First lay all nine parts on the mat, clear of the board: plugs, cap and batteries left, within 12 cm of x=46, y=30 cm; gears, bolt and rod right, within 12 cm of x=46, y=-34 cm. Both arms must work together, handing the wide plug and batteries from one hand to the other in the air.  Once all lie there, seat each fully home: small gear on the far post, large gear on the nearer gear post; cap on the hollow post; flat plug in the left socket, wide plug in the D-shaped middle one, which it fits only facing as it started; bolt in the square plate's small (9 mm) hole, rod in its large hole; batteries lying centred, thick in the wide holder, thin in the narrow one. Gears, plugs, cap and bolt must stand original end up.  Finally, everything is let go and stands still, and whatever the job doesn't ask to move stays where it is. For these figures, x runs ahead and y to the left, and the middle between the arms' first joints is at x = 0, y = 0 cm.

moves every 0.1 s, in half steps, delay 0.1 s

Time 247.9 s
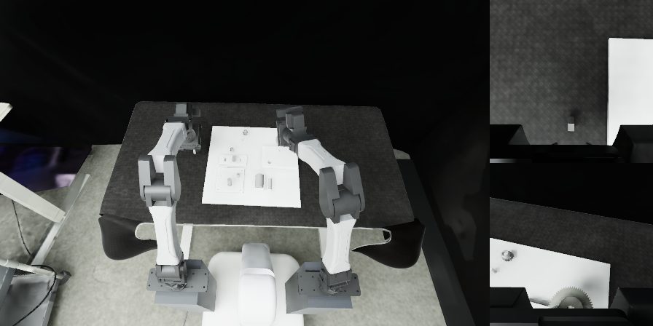C558 R535722418485563576598500519031 L444731408500591541600500499036

R422502519498488502490
R419504517498486502490
R417506515498486502490
R417508515498486500490
R417508515498484500490
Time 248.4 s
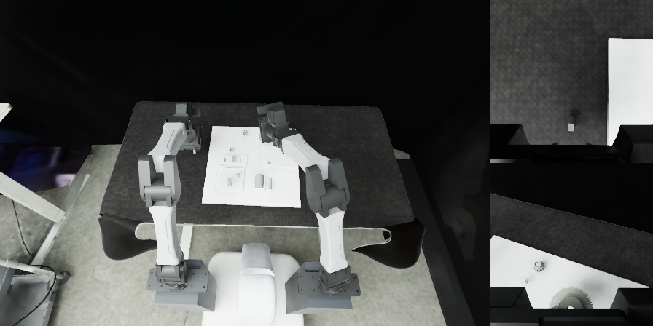C558 R518722423477563575596500530031 L444731408500591541600500499036

R425510514498486500490
R433512513498486500490
R443512510498488500490
R453512509498488500490
R460512504498490500490
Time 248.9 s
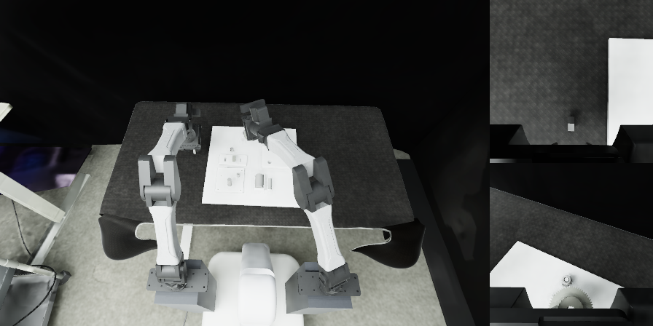C558 R503724426471562572593500538031 L444731408500591541600500499036

R476508501498492500490
R480510500496492500490
R480510500496492500490
R478510502498492500490
R482512498496492500490
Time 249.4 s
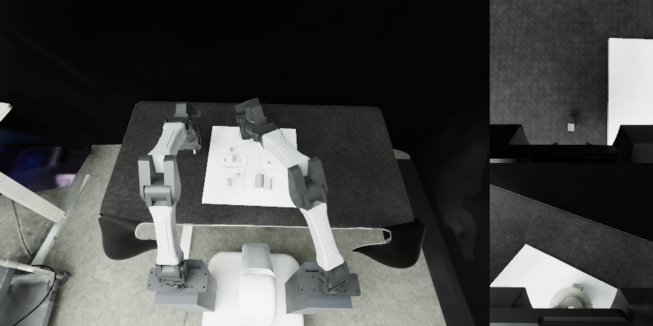C558 R498724428468562571591500541031 L444731408500591541600500499036

R483516496496494500490
R487520495
R490524497
R492520499
R494514499
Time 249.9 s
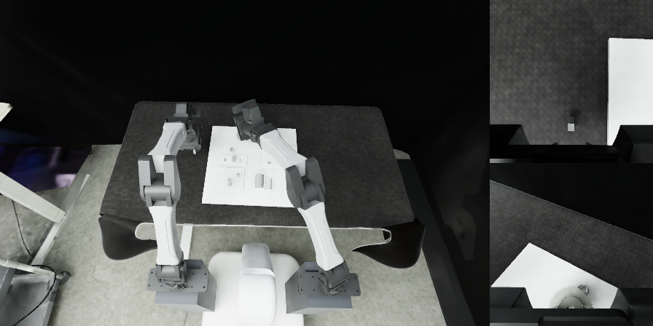C558 R496727428467563570590500543031 L444731408500591541600500499036

R496508498
R496502498
R496502498
R496502498
R496502498
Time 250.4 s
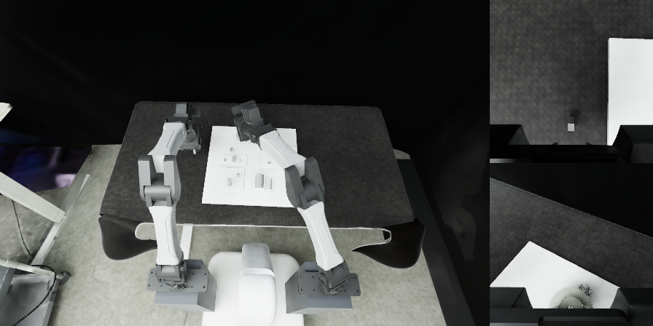C558 R495728428466563570590500544031 L444731408500591541600500499036

hold
hold
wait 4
R502504500498502500490
R502506500498504502490
R502510500496504504490
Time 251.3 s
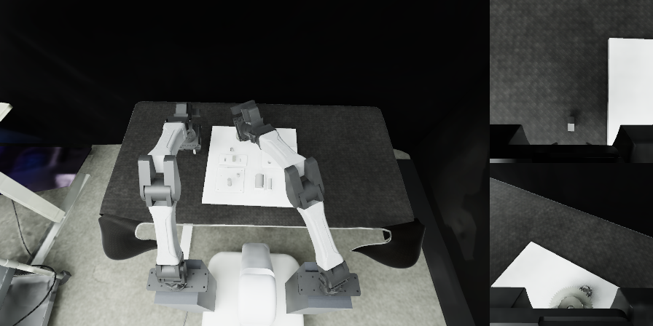C558 R495728428465563569590500544031 L444731408500591541600500499036

R502512498496504504490
R502514498494504505490
R502516496494504505490
R502516498494504505490
R504516498496504504490
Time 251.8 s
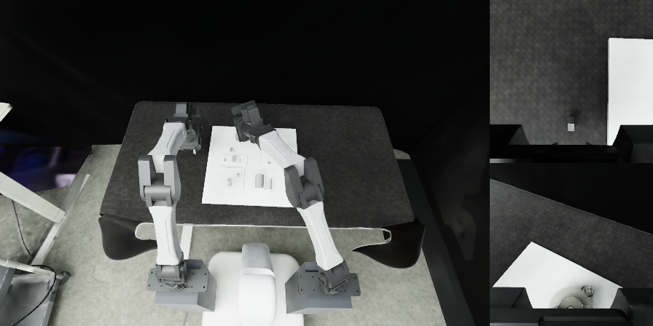C558 R494729428465563569590503543031 L444731408500591541600500499036

R504516498
R506516497
R509524493494502499490
R509526491492502499490
R509528491492502499490
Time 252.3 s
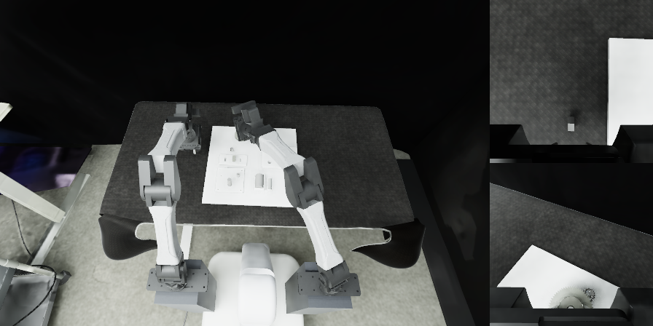C558 R493729429464562570590504543031 L444731408500591541600500499036

R509528493492502499490
R509524493494502499490
R509518493494504499490
R510514495
R510514495
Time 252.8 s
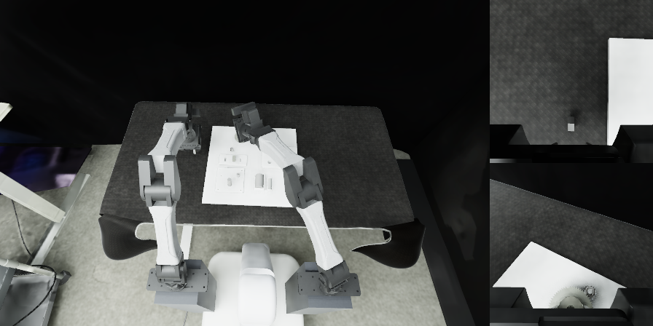C558 R493731428464563569590504543031 L444731408500591541600500499036

R508512495
R508512497
R508510497
R508510497
R506510495
